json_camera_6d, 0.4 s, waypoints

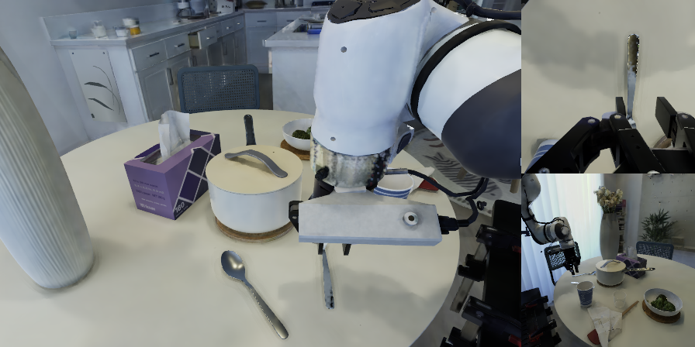R 113 112 471, 7 73 68, -99 -1 10, 36. Camera 435, -3 -86 -51
{"arm": {"position": [0.113, 0.112, 0.471], "rotation": [-0.082, 0.680, -0.729, -0.994, -0.008, 0.104], "gripper": 0.036}}

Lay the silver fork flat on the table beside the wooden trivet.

{"done": true}
